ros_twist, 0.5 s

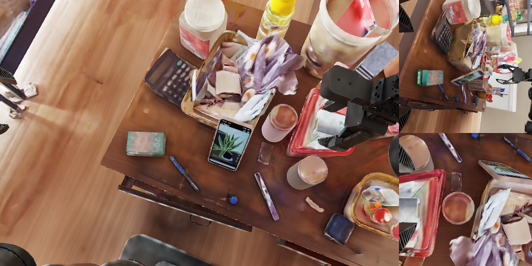R 489 -190 179, -3 28 -96, 99 12 0, 68. L 291 418 205, 32 -88 -34, -94 -35 0, 94. Camera 195 -18 851, 26 10 -96, 36 -93 0

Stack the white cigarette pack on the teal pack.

right_twist: {linear: {x: 0.043, y: -0.105, z: -0.017}, angular: {x: -0.02, y: 0.00, z: -0.02}}
right_gripper: {position: 0.069}
left_twist: {linear: {x: 0.000, y: 0.000, z: 0.000}, angular: {x: 0.00, y: 0.00, z: 0.00}}
left_gripper: {position: 0.094}
